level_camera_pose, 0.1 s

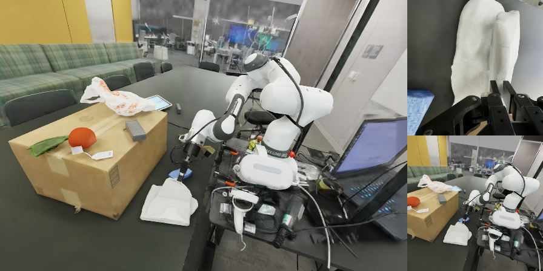R -15 561 506, -23 67 -71, -3 -73 -68, 8. Camera 654, 9 53 84, 99 -16 0
R496640377477567429497427432008

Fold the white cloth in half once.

R495638377474563427499424435000
